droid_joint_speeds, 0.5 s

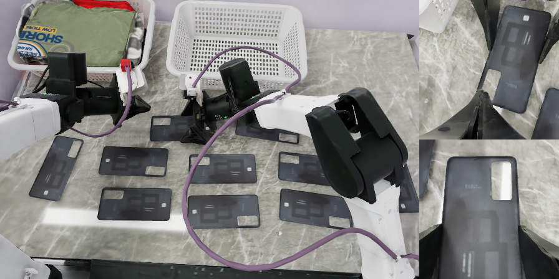R joints 31 135 87 6 -53 -35, 399 74 19, -3 92 -39, 100 2 -1, 76. L joints -5 102 58 -2 51 49, 405 158 95, 37 -81 -45, -93 -33 -16, 1. Camera 9 12 702, 46 0 -89, 1 -100 0

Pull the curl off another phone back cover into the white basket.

[0.00, 0.00, 0.00, 0.00, 0.00, 0.00, 0.27, 0.00, -0.01, 0.01, -0.02, 0.00, 0.02, 1.00]
